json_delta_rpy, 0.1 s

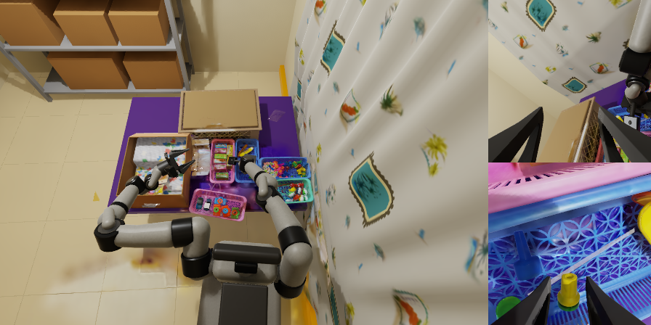R 559 15 23, 27 -3 -96, 96 -11 28, 33. L 414 265 362, 55 -83 8, -54 -42 -73, 52. Camera -118 8 1329, 48 2 -88, 9 -100 2

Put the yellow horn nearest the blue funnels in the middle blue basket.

{"right": {"position": {"x": -1.7, "y": 0.9, "z": 13.2}, "rotation": {"roll": 0.0, "pitch": 0.2, "yaw": -0.1}, "grip": 0.38}}
